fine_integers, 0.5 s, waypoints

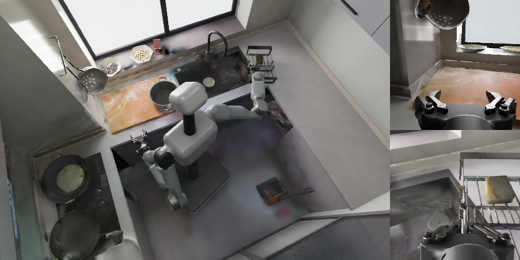R 207 -936 109, 57 -53 -64, -69 -72 -2, 11. L 415 194 173, 95 -19 -24, -19 -98 3, 89. Camera -395 335 1776, 28 -27 -92, -69 -72 0
20660,-93610,10863,24050,-9734,11450,1112,41455,19356,17259,23590,-1996,18474,8940

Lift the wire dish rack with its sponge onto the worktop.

11821,-103252,10217,22820,-11383,10600,0,41456,19356,17259,23590,-1996,18474,8940
